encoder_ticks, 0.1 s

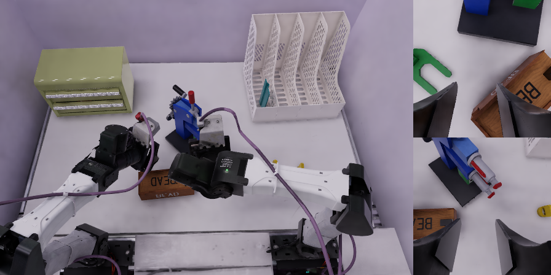R joints 73 89 80 -58 56 56, 211 -28 220, 85 -3 -52, 4 -99 11, 47. L joints -23 61 33 -9 12 8, 273 157 116, 63 -50 -60, -61 -79 1, 51. Camera -165 16 952, 51 -4 -86, -4 -100 2
2883,3058,2959,1386,2683,2683,47,1786,2744,2429,1941,2181,2140,51

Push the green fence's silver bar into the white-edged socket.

2883,3062,2958,1389,2683,2685,48,1761,2817,2462,1959,1880,1916,50
